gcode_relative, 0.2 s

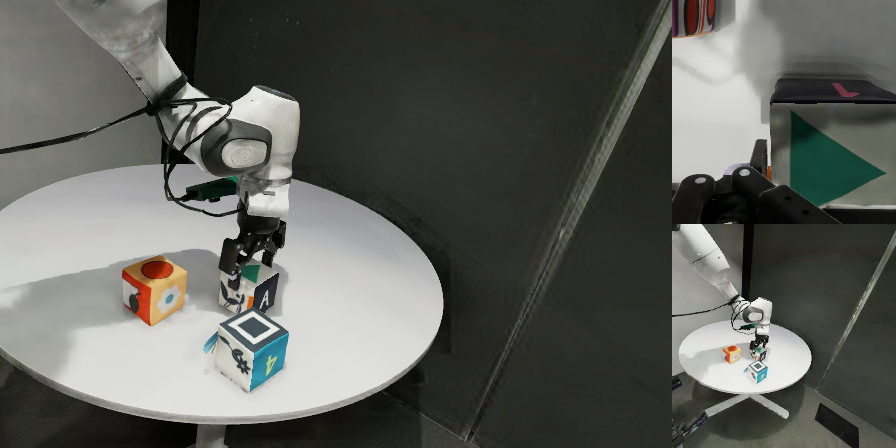R 673 -38 59, 0 0 -100, 100 1 0, 84. Camera 97 -468 534, 82 40 -42, 51 -83 20

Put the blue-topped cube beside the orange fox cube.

G91 G1 X0.3 Y-0.6 Z-0.2
